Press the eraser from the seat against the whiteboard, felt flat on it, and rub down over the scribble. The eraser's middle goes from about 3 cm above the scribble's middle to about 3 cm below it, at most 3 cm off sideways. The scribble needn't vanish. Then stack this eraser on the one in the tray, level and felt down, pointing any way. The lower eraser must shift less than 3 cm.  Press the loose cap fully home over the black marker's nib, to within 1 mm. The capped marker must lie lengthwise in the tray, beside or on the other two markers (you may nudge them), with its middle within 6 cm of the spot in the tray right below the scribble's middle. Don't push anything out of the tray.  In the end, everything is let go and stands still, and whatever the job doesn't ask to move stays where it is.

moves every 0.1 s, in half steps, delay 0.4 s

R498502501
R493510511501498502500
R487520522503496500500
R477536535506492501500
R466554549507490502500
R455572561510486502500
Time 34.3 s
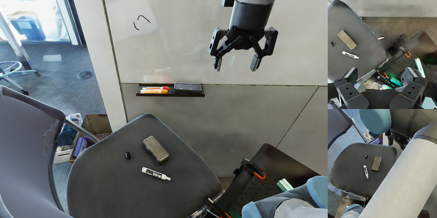C543 R546565357501600498600499499085

R444590570510484502500
R433606576513480503500
R425620578515478503500
R418632576517476504500
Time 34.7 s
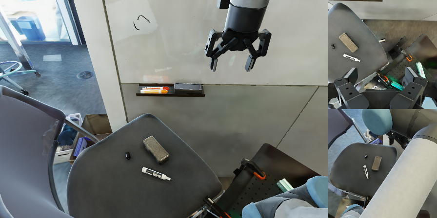C543 R543569362500600501600500502085

R410644570517474504500
R406654562519474505500
R402662551519472505500
R401668538521470506500
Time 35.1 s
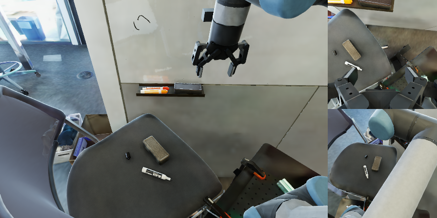C543 R536579371498600506600501508085

R401670522521470506500
R404670507522468508500
R410668492522468508500
R415664477522468508500
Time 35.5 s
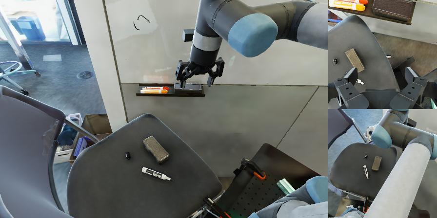C543 R523599380494599516598502521085

R424658462522470508500
R431650448522470508500
R440640438521472506500
R451628429521472506500
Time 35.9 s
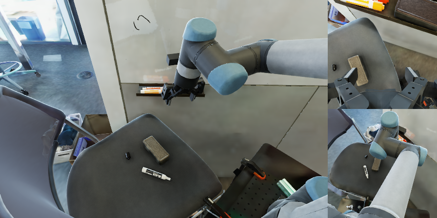C543 R512618382488596524594503533085

R459616422519472507500
R469602419518474506500
R476590418516476507500
R483578420515478506500
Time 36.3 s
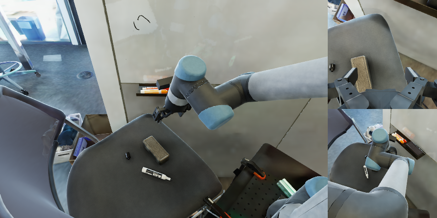C543 R503635376482593531589502545085

R490566425512480505500
R495554431512484505500
R500544440509486505500
R503534451508488504500
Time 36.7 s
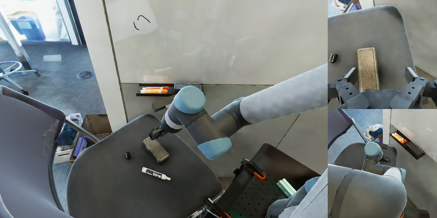C543 R499646369476590536585501553085

R503526463504492502500
R504518473503494500500
R503512482
R503510487
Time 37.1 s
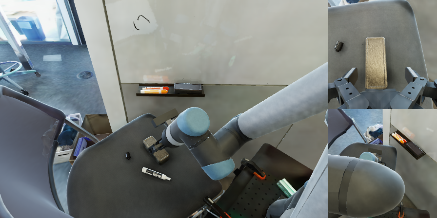C543 R498652361471587539581501559085

R504508492
R503506495
R503506495
R502504496
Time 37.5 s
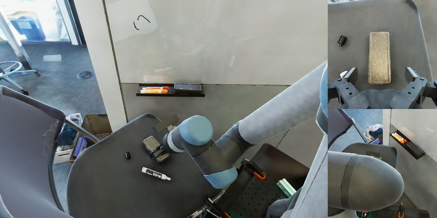C543 R498654358469586540579500561085

hold
hold
hold
hold
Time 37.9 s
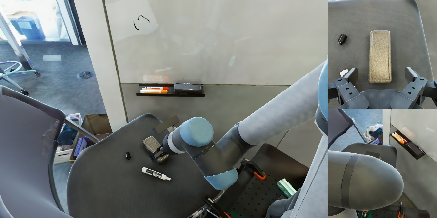C543 R498654357469586540579500562085

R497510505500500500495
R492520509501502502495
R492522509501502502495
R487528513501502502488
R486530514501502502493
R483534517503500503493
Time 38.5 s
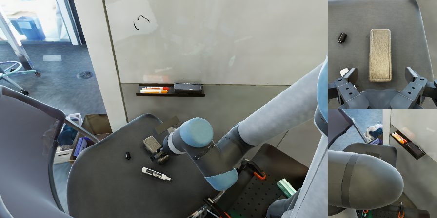C543 R498655357469587539579500562085

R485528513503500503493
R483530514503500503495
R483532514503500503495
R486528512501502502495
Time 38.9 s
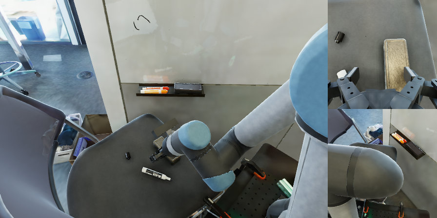C543 R497659358469586540579500561073

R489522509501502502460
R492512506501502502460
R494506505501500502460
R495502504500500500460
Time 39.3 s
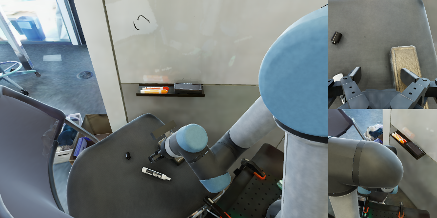C543 R495663359469586541579500561068

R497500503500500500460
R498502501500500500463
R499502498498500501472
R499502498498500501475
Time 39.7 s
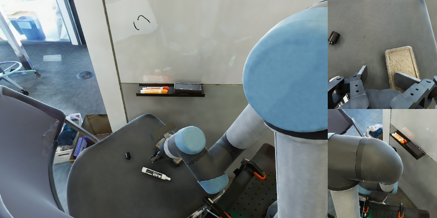C543 R495664360469585541579500561044

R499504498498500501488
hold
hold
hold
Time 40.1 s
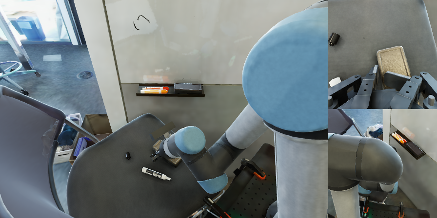C543 R495664360468585542579500561006

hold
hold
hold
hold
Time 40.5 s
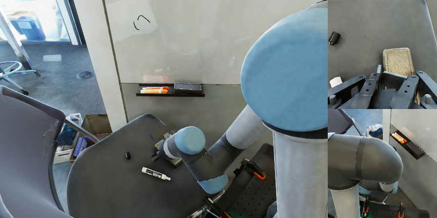C543 R494665360468585541579500561000

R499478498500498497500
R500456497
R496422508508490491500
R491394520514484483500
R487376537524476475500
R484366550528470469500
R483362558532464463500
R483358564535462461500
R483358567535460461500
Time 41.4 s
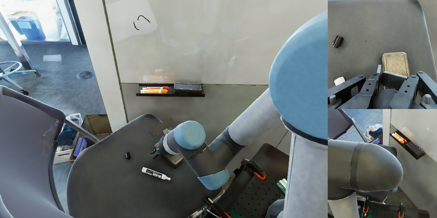C543 R494658361470586542578496563000

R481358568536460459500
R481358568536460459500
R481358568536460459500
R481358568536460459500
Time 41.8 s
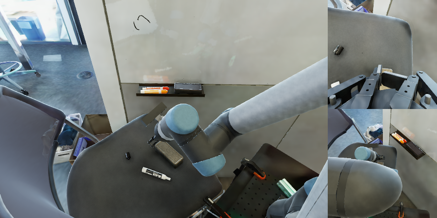C543 R493643368476584549567478571000

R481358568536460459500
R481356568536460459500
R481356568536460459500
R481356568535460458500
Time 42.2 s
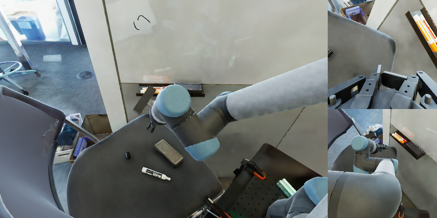C543 R491627376482580557549457576000

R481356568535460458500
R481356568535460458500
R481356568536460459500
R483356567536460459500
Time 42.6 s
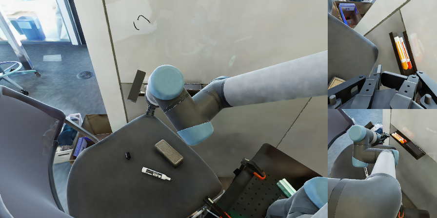C543 R489611384485574566527439575000

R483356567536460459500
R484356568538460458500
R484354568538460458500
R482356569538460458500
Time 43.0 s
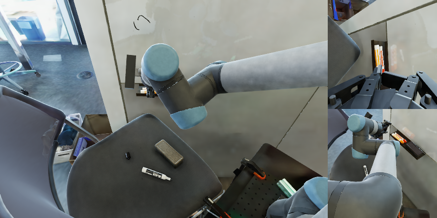C543 R486595392485567573503427568000

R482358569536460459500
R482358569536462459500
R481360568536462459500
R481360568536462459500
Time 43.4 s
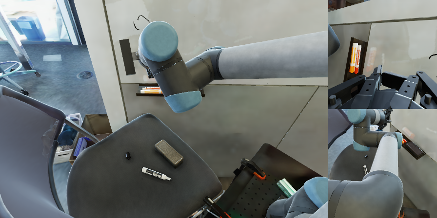C543 R484579401483558580479419555000

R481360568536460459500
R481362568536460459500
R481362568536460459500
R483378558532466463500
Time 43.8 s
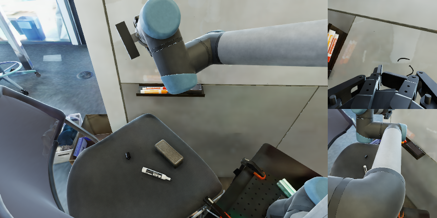C543 R482563409479549584457418537000

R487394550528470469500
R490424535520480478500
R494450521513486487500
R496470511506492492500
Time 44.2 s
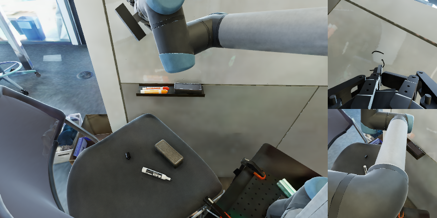C543 R480545418471540587437423514000

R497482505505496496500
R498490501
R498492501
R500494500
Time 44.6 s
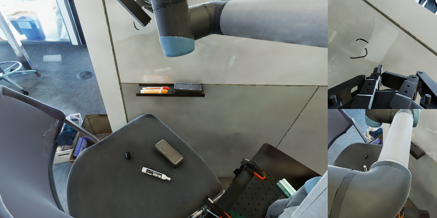C543 R479537422468536588430428504000

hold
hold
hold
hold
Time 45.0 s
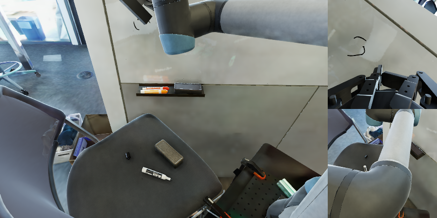C543 R479536422467535588429429502000

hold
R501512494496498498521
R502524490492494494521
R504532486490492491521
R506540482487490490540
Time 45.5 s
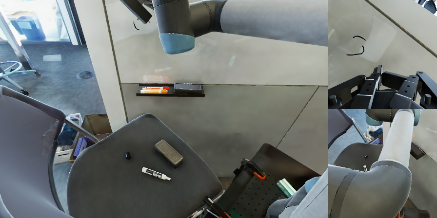C543 R479535422467535588429429501000

R509542480485488489527
R508546478485488489521
R509546477487488487520
R509548477486486486505
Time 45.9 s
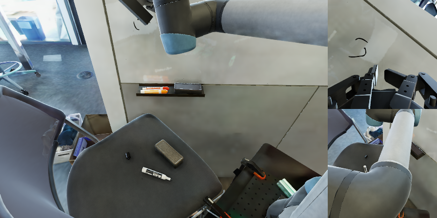C543 R479538422466538586428431502019

R509546477487488487500
R509546477487488487521
R509546477485488489521
R509546477485488489521
